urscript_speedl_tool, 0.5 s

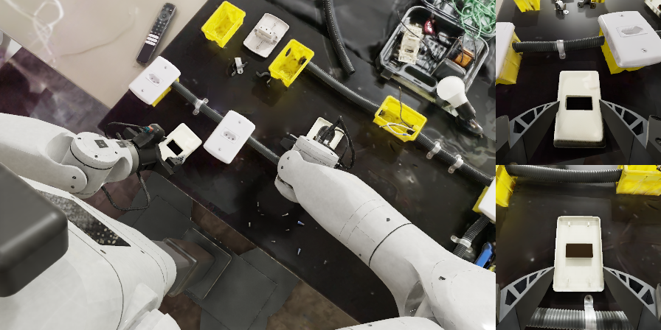R 154 808 225, 23 90 37, 84 0 -55, 72. L -185 805 244, 38 84 38, 71 0 -70, 72. Camera 826, 0 97 24, 100 0 0

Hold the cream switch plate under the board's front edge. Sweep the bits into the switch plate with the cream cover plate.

speedl(in_tool([-0.040, 0.064, -0.095, 0.00, 0.01, 0.01]), a=5) # right
rq_move(97) # right
speedl(in_tool([-0.024, 0.010, -0.034, -0.28, 0.01, 0.43]), a=5) # left
rq_move(96) # left
